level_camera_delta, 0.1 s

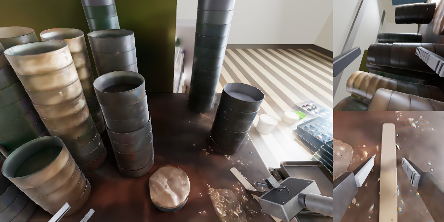R 339 609 291, -29 77 57, 89 0 45, 48. L -207 424 142, 59 -29 75, 18 96 23, 92. Base. Head -4 39. Camera 634, 0 63 78, 100 -1 0

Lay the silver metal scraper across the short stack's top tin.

R500503499500500500499
